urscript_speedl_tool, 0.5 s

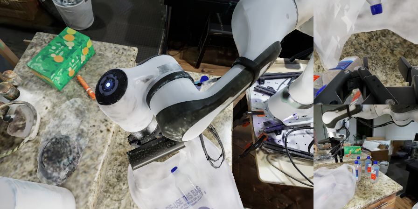R 12 631 187, 27 96 2, -90 26 -35, 52. Camera 808, 1 90 44, 100 -1 0

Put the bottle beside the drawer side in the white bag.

speedl(in_tool([-0.037, -0.097, -0.028, -0.25, -0.66, 0.01]), a=5)
rq_move(85)
